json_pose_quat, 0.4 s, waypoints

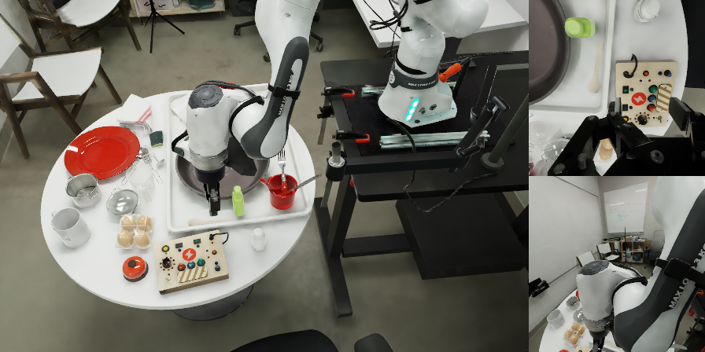R 584 251 204, 8 7 -99, -15 99 6, 62. Camera 513 874 1072, -7 -63 -78, -99 12 -1
{"arm": {"position": [0.584, 0.251, 0.204], "rotation": [0.041, -0.072, 0.996, 0.031], "gripper": 0.062}}

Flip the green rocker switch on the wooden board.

{"arm": {"position": [0.631, 0.256, 0.153], "rotation": [0.049, -0.074, 0.996, 0.010], "gripper": 0.056}}
